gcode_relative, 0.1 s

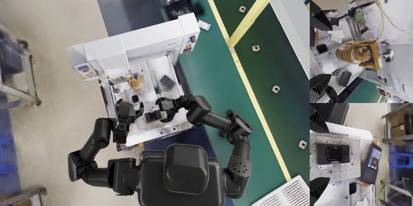R 321 96 68, -20 62 -76, 95 30 -1, 94. L 369 234 204, 80 -10 -59, -13 -99 -2, 94. Camera 139 101 1267, 20 1 -98, 3 -100 -1

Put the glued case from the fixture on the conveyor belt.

T1 G91 G1 X-2.3 Y6.2 Z-1.6 A0.1 B0.0 C0.1 S56.5
